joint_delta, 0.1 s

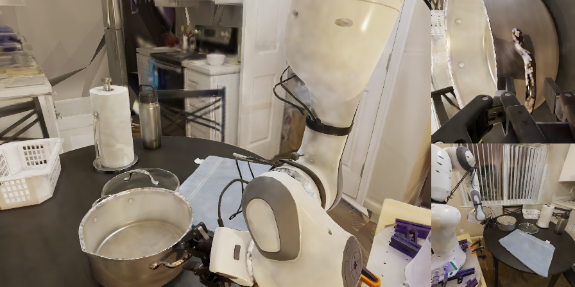R joints 41 23 1 -147 -130 127 82, 449 232 82, 86 -6 -50, -50 3 -86, 36. Camera 143 567 539, 52 -75 -41, -82 -57 0

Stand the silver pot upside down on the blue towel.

R500500500500500500500464
